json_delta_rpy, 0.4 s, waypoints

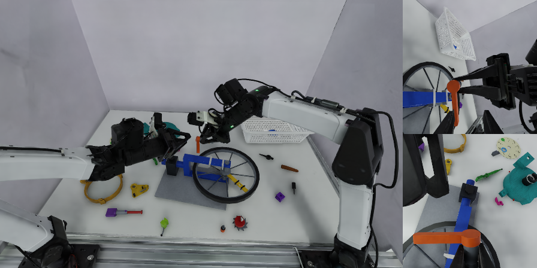R 318 0 211, 9 64 -76, 99 5 16, 15. L 276 61 246, 59 -78 -20, -22 -40 89, 25. Camera -174 11 666, 75 0 -66, 2 -100 2

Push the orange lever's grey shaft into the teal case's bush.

{"right": {"position": {"x": 13.9, "y": 6.0, "z": 28.1}, "rotation": {"roll": 3.1, "pitch": -4.6, "yaw": -1.4}, "grip": 0.00}, "left": {"position": {"x": 0.1, "y": -0.1, "z": -0.3}, "grip": 0.25}}
